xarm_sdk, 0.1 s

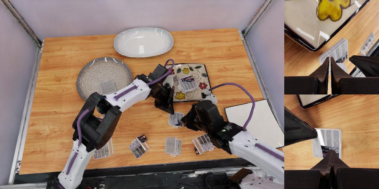R 264 -147 42, 59 22 -77, -20 -89 -41, 0. L 307 -102 22, -13 -66 -74, -28 -69 67, 0. Camera 50 43 795, 40 -1 -91, -2 -100 0
right.set_servo_cartesian([263.8, -146.6, 41.6, -152.1, -29.0, -27.1])
right.set_gripper_position(0)
left.set_servo_cartesian([307.3, -102.1, 21.9, 137.9, -5.5, -17.3])
left.set_gripper_position(0)

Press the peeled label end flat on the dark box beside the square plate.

right.set_servo_cartesian([262.2, -136.7, 31.2, -152.3, -28.8, -26.8])
left.set_servo_cartesian([306.5, -94.5, 11.3, 140.9, -4.9, -17.1])
